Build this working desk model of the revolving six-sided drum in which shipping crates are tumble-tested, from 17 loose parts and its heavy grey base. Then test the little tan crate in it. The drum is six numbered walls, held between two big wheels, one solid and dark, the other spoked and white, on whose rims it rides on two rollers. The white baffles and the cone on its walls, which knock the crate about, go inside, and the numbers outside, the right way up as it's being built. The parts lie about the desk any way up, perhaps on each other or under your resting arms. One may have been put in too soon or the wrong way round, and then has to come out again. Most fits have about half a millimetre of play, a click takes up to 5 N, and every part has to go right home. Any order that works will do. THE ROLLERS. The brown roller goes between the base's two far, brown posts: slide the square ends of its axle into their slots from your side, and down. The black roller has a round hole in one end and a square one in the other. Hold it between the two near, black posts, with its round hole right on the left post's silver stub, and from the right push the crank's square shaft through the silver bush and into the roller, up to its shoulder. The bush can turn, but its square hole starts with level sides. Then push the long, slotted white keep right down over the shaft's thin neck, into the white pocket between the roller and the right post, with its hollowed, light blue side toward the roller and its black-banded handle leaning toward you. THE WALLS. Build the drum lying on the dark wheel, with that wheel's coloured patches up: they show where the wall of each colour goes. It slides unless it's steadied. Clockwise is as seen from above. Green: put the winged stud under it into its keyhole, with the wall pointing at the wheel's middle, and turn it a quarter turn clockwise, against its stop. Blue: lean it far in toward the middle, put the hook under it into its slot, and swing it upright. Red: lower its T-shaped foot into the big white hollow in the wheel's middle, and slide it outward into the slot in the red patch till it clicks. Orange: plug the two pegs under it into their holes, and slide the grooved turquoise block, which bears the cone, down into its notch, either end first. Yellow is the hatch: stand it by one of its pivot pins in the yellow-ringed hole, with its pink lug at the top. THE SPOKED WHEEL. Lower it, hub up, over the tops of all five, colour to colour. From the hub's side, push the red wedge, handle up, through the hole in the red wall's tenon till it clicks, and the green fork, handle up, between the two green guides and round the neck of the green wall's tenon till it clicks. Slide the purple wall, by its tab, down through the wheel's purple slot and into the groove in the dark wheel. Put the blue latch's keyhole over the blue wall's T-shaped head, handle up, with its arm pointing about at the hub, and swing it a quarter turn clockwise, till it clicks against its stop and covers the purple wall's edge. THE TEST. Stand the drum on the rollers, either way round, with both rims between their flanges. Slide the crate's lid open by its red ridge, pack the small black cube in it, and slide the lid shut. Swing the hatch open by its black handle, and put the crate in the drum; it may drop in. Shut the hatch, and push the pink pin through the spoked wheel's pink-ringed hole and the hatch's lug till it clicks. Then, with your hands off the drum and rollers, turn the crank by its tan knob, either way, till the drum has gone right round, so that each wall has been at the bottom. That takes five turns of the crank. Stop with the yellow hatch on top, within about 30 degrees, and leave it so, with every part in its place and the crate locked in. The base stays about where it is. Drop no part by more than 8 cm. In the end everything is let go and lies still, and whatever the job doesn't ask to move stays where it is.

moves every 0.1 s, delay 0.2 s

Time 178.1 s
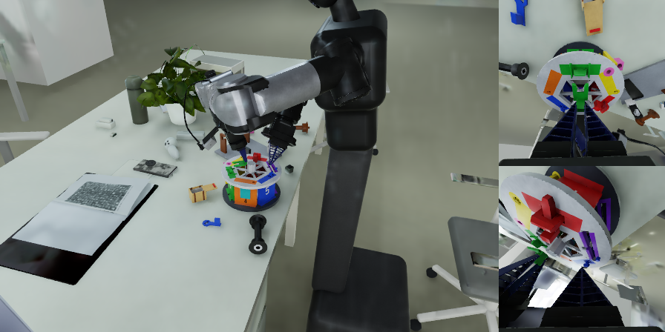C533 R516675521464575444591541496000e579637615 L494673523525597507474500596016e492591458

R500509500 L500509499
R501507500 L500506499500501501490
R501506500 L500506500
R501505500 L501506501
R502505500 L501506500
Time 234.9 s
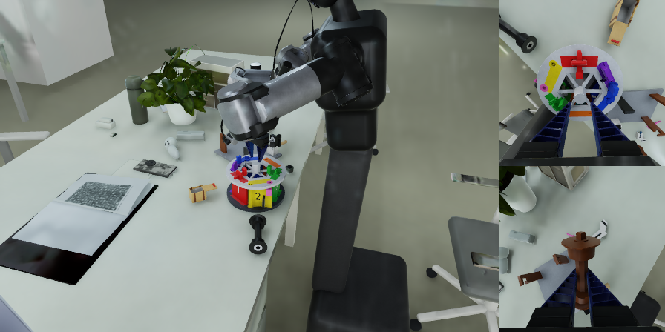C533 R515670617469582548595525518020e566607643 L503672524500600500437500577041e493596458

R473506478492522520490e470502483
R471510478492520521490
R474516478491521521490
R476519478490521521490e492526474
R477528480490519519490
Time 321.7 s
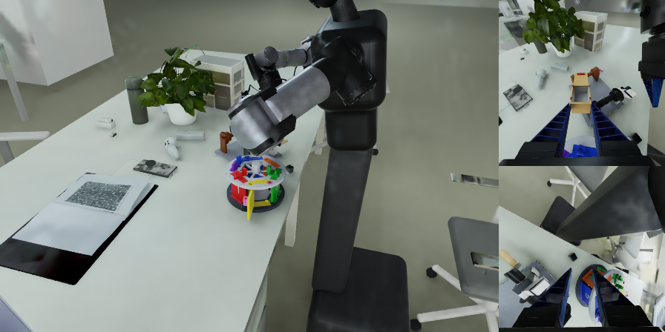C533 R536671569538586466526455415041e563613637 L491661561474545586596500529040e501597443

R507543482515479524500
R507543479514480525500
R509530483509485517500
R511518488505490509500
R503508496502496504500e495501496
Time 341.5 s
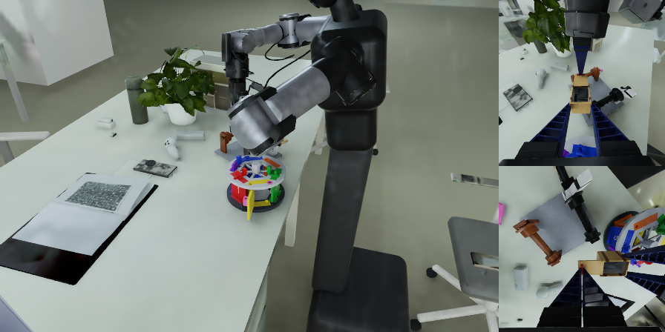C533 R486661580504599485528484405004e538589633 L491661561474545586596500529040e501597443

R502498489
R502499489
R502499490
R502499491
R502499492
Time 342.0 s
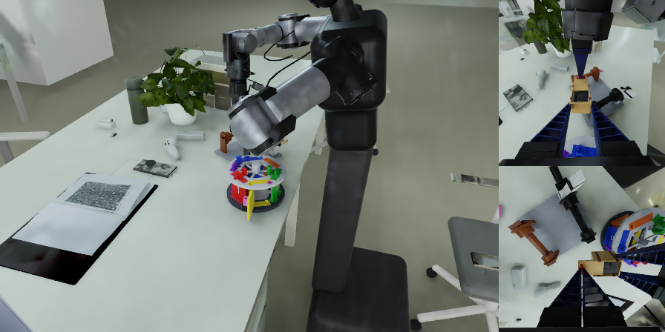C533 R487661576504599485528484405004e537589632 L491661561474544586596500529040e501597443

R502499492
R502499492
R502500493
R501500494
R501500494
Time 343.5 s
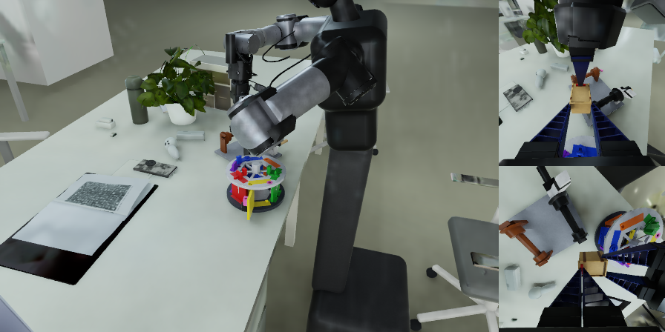C533 R489660570504599485528484405004e535589630 L491661561474545586596500529040e501597443

R500500497
R500500497
R500500498
R500500498
R500500498
R500500498
hold
R500500498499500500515
R500500499499500500515
R500500499500500500511
hold
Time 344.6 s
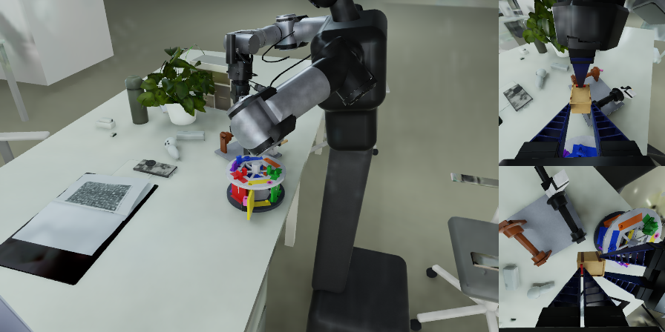C533 R489660568504599484529484406017e535589629 L491661561474545586596500529040e501597443

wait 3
R500494502
R500488503
R498484503
R498484502
R499484502
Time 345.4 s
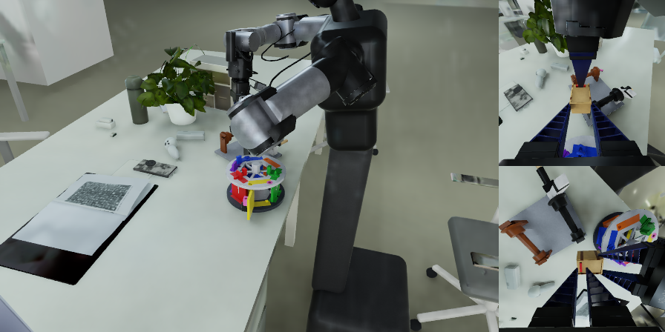C533 R489656570504599485528484405017e535587629 L491661561474545586596500529040e501597443

R499488502
R499494501
hold
hold
hold
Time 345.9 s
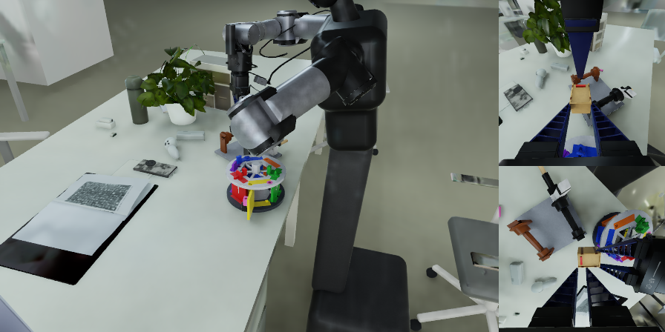C533 R488652570504599485528484405017e535585630 L491661561474545586596500529040e504599441

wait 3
L504497486501493503490
L508494472502487506490
L517494455503481507490
L518492446504477510490
L522495441505479510490
L523497441505483510490
L522505440503490509490
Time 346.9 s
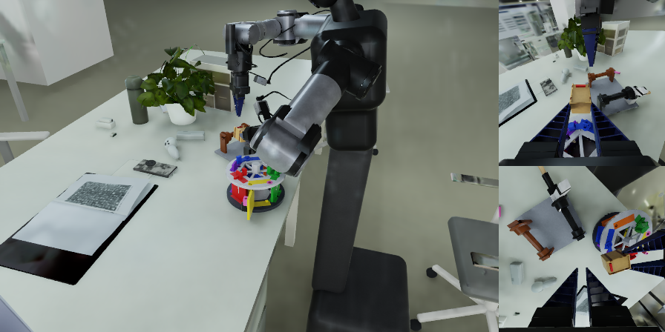C533 R488652570504599485528484405017e535585630 L496655540440529574580514559040e520605429

L522510440502495508490
L520517440501501506490
L521521442501506504490
L519523442499511500490
L520523443498514496490
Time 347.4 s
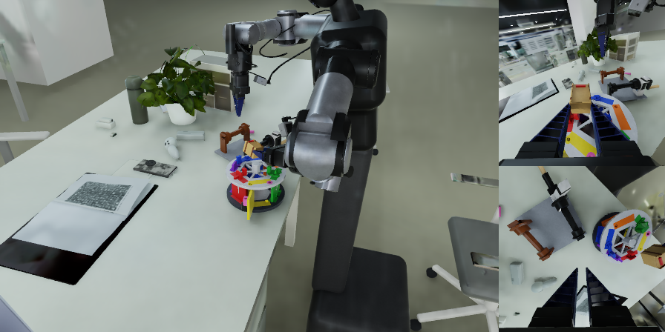C533 R488652570504599485528484405017e535585630 L506658511433514573574520564040e534598419

L518524444497517492490
L518526445496520488490
L511539457496516489490
L506551470496510492490
L505558484498507495490
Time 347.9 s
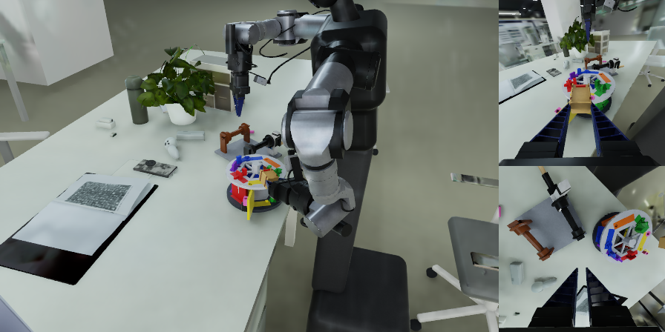C533 R488652570504599485528484405017e535585630 L516672485460525588592506540040e532590417

L503560487498505496490e510549514
L502543492498503497490e511536511
L499526491
L500511495
L500504498
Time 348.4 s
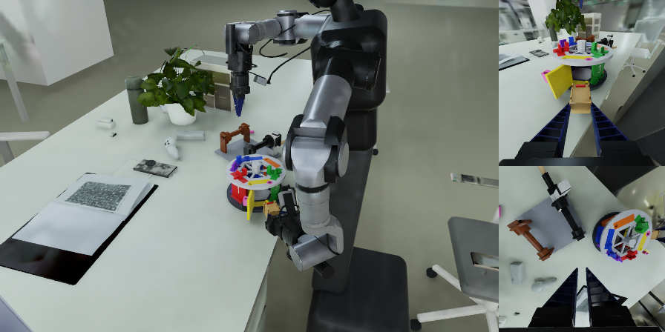C533 R488652570504599485528484405017e535585630 L518695480469529590595500533040e534605422

hold
hold
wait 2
L497499511
L494499523
L491498529
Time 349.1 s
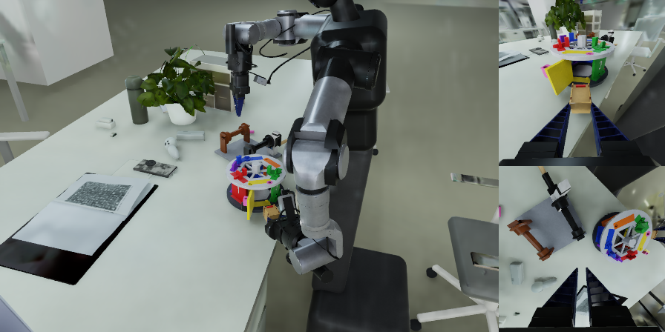C533 R488652570504599485528484405017e535585630 L518696480469530590595500533040e534607423

L491498528
L492498527
L492498526
L493498522
L493498519
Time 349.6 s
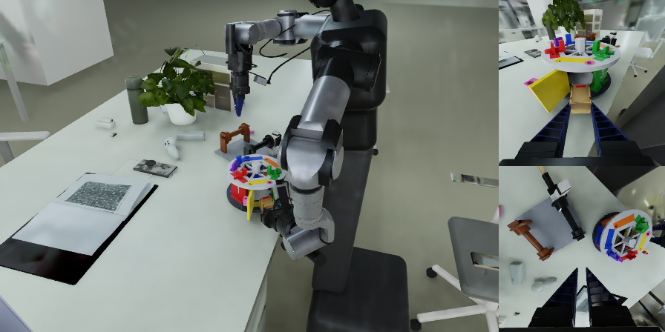C533 R488652570504599485528484405017e535585630 L514696494469530590595500533040e531607424

L496499511
L496499510
L496500510
L495499512
L497499507
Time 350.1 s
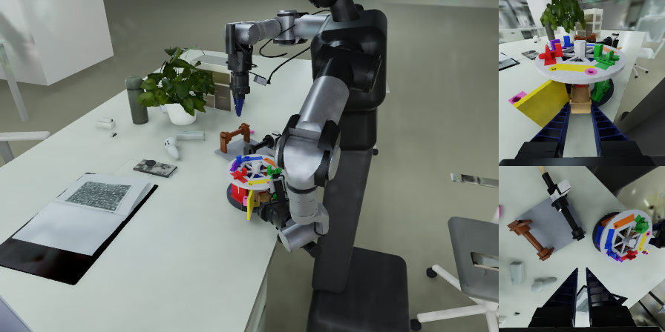C533 R488652570504599485528484405017e535585630 L512696500469530590595500533040e529607425

L498499506
L497500507
L496499508
L497499508
L497499507
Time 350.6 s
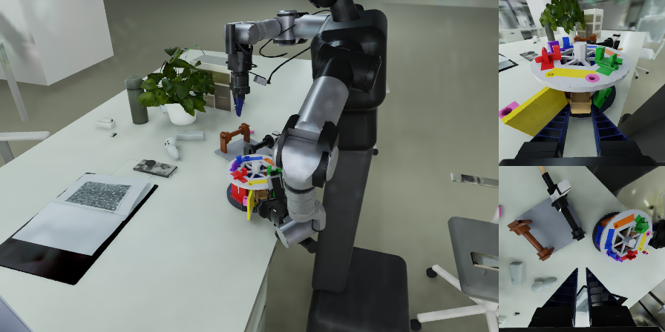C533 R488652570504599485528484405017e535585630 L510696504469530590595500533040e529608425

L498499505
L499499502
hold
hold
L499500501501500501514
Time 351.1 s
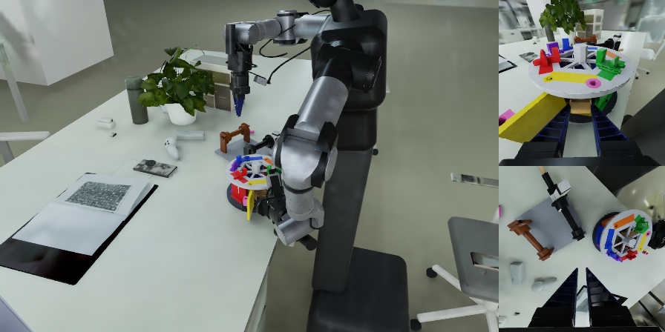C533 R488652570504599485528484405017e535585630 L510696505469530590595500533040e528608426

L499500501501500501508
L500501500500500500505
hold
hold
hold
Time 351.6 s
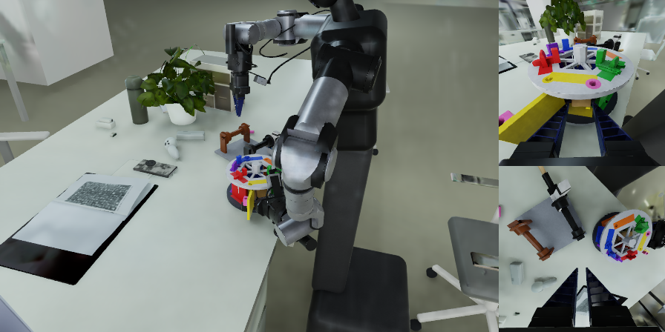C533 R488652570504599485528484405017e535585630 L510696506469529590595501533048e528608426

L503496489
L507493479
L513491466
L516489459
L508472469499499500472
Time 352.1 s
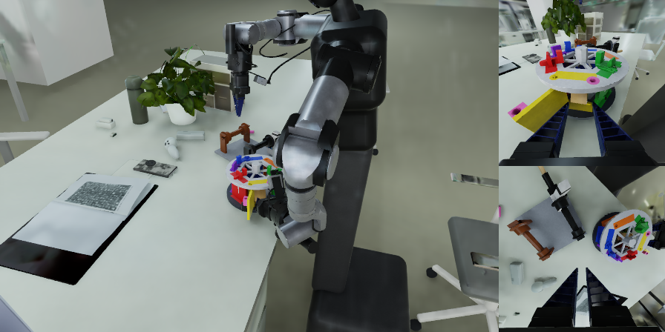C533 R488652570504599485528484405017e535585630 L512692498468528591594501533048e529603423

L500456483499499501472
L479453495500494505483
L461460498499490508500
L447474497499487511500
L439487494498485513500
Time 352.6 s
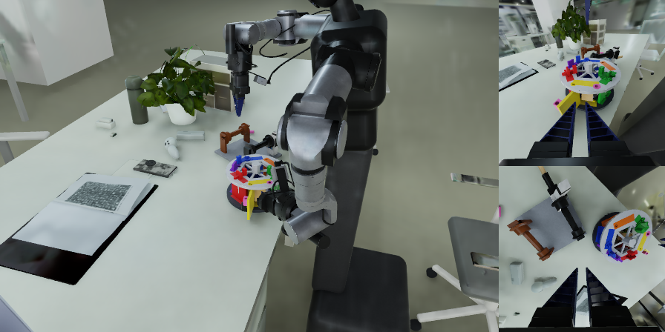C533 R488652570504599485528484405017e535585630 L505674488459528587591508541020e530590418

L436491490497484513500
L437490487497483513500
L438490482496482513500
L439491480495481512500
L440492475495480511500
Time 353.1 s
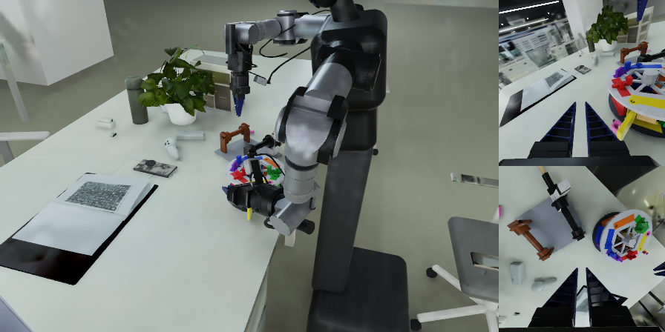C533 R488652570504599485528484405017e535585630 L473669481429520568570530564020e528589418

L441491472495480511500
L444490466493478510500
L446489463493477509500
L452491458493475507500
L455491453492473506500
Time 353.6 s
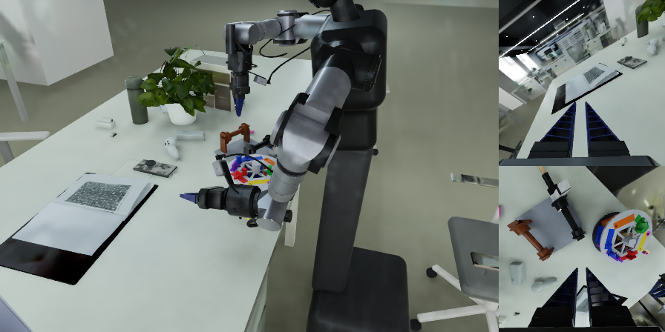C533 R488652570504599485528484405017e535585630 L443665464406512532534549580020e526595421

L462494450492471503500
L467496447492469500500
L480502448493468496500e484510515
L489505451494468493500e482509517
L502513461495470488500
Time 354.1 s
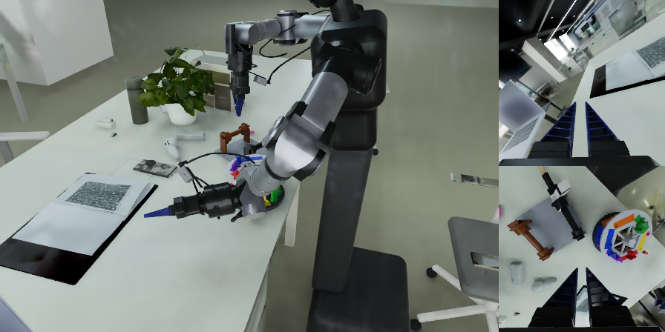C533 R488652570504599485528484405017e535585630 L426664435404511476488563577020e521602426

L510517466497471485500
L520523478500474481500
L526525487502475479500
L533528502505478476500
L536529512508481474500
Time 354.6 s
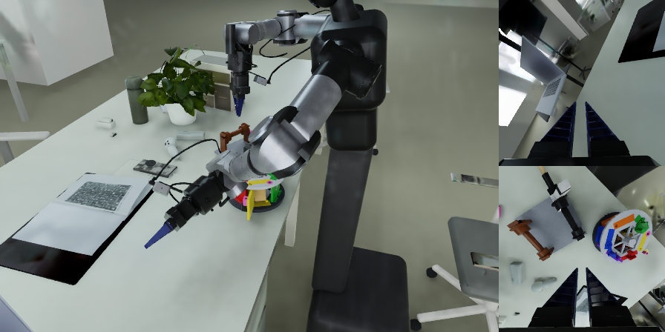C533 R488652570504599485528484405017e535585630 L435675419436536432474573563020e514606435

L539528525511484474500
L541526534512486473500
L540522544514490474500e484499520
L538518548515492475500e484497519
L535511551515496476500
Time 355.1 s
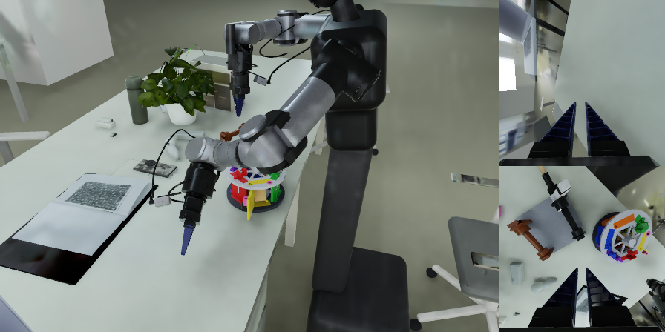C533 R488652570504599485528484405017e535585630 L457691433484571432492568573020e507609444

L534509554517496477500
L531503556518498479500
L530499557518499480500e488493515
L528493559519500481500e486489514
L524489557519501483500
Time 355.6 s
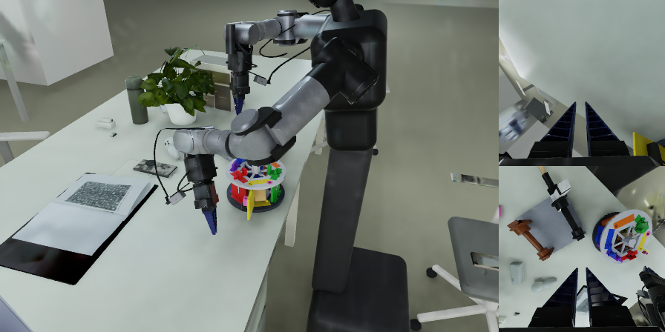C533 R488652570504599485528484405017e535585630 L476695462522588458512541591020e502609453

L524485558520502483500
L524482559521502483500
L515486541515502489500e491491511
L508492524508501494500e491488506
L502497506
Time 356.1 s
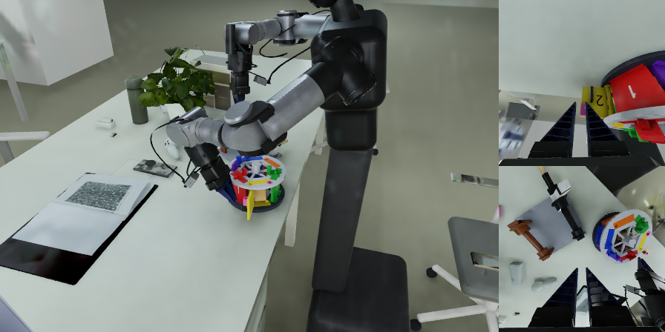C533 R488652570504599485528484405017e535585630 L488687491547587488521502598020e498608459

L501500502
hold
hold
L503507499
L505512499
L507513498
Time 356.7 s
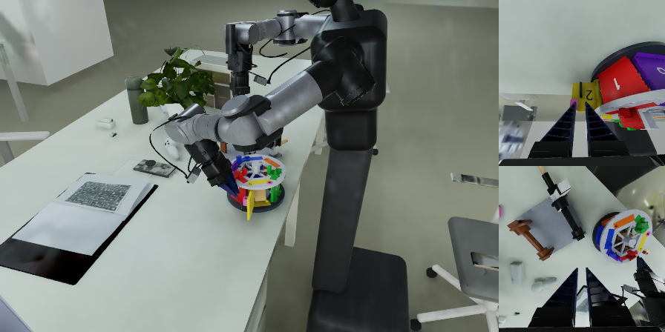C533 R488652570504599485528484405017e535585630 L489687493548587489522500598020e496605461

L506510498e499496498
L505508499e497494498
L502506497
L503506499
L504507499
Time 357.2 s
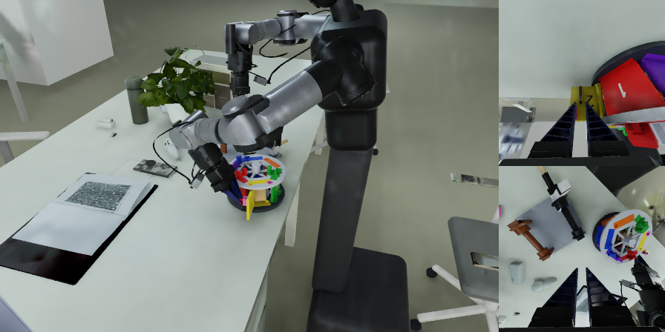C533 R488652570504599485528484405017e535585630 L491692492549587489522500598020e496605460

L505507499
L504505500501500500480
L502502500501500500480e498496500
L501500499500500500492e497495501
L500500499499501500494
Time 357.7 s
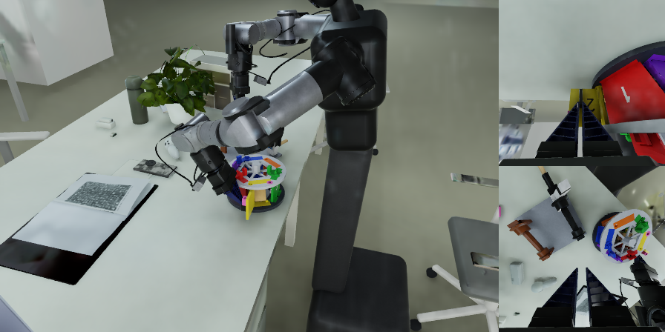C533 R488652570504599485528484405017e535585630 L492694492549587490521499598007e497606460

L500500500500500500494
L500500500500500499494
hold
hold
hold
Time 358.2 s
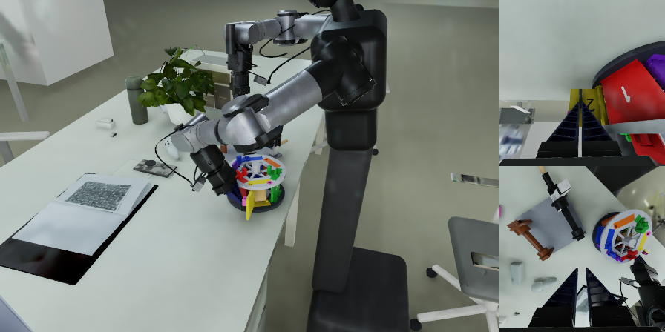C533 R488652570504599485528484405017e535585630 L492694492549587490521500598007e496605459

hold
L503500498500492500494
L506500497500484500494
L508500496500480500494
L509500497500480500494
L509500498501481500494
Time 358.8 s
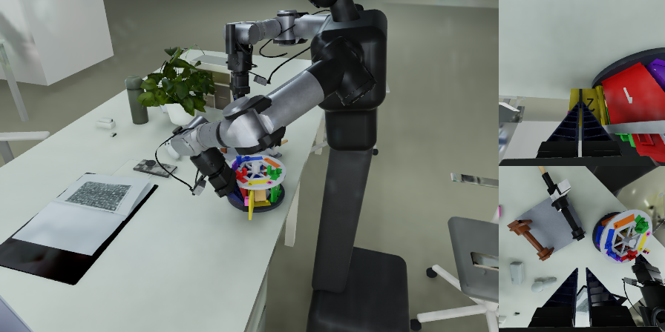C533 R488652570504599485528484405017e535585630 L494694491550586498503500600007e498604454

L509500498501481500494
L509500499500481500494
L509500500500481500494
L509500501501481500494
L509500501501480500494
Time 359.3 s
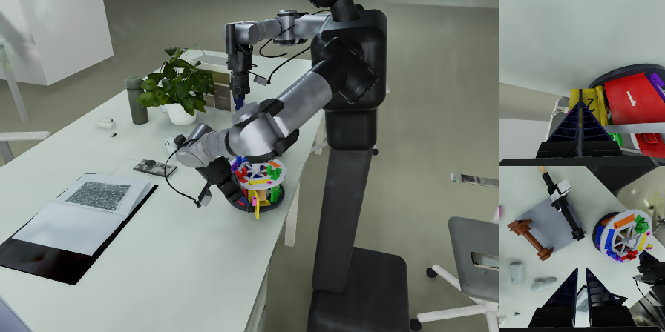C533 R488652570504599485528484405017e535585630 L499694490547587516468500595007e505602442

L509500502500480500494
L509500503500481500494
L509500503501481500494
L508500504501481500494
L508500505500481500494
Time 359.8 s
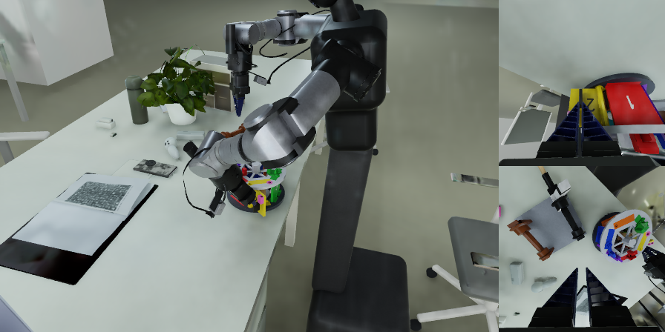C533 R488652570504599485528484405017e535585630 L503694491539586532436500577007e513598431

L508500505500480500494
L508500506501480500494
L507500506501481501494
L506500507500481501494
L506500508500481500494
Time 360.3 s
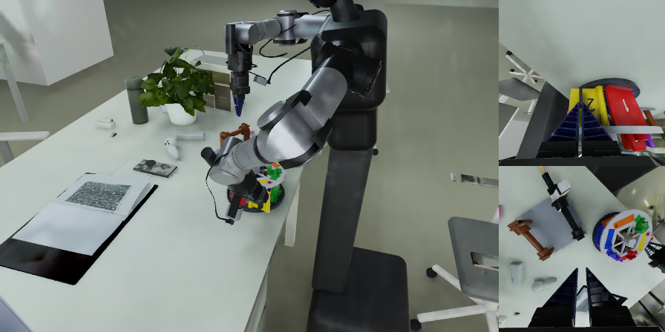C533 R488652570504599485528484405017e535585630 L507694493525586543413501550007e520592423

L506500508501481500494
L505500508501481501494
L505500508500481501494
L504500508500482500494
L503500505501489500494
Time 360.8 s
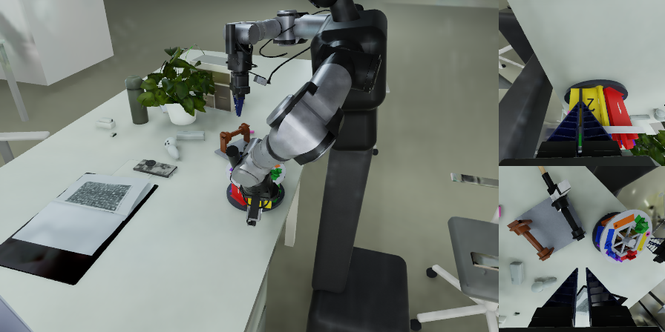C533 R488652570504599485528484405017e535585630 L510694497508587549401501516007e525587419

L502500504501490501494
L502500506500486500494
L502500504500490500494
L502500505500490500494
L502500506500486500494
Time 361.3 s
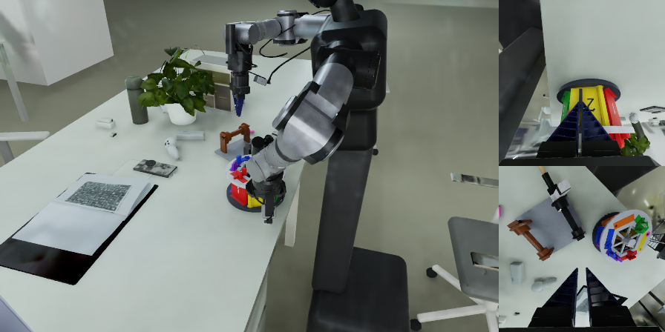C533 R488652570504599485528484405017e535585630 L511694499497587550400501494007e529587418

L501500504501491500494
hold
hold
hold
hold
